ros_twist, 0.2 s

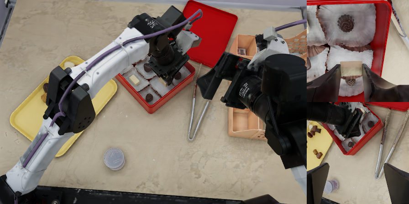R 282 -177 263, 76 34 -56, 8 -90 -43, 87. L 397 -62 59, 11 -34 -93, -71 -69 17, 35. Camera -3 -43 808, 38 2 -92, 7 -100 1

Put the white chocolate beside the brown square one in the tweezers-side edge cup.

right_twist: {linear: {x: 0.000, y: 0.000, z: 0.000}, angular: {x: 0.00, y: 0.00, z: 0.00}}
right_gripper: {position: 0.087}
left_twist: {linear: {x: -0.005, y: 0.003, z: -0.029}, angular: {x: 0.04, y: 0.03, z: 0.00}}
left_gripper: {position: 0.003}
